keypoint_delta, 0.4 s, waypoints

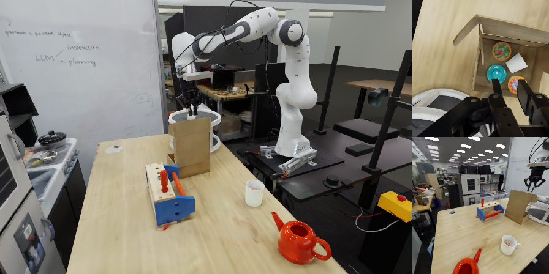R -59 322 1037, 16 97 -19, -82 2 -57, 25. Camera 610, 0 39 92, 100 0 0

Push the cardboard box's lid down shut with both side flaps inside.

R558483357435493613421493618
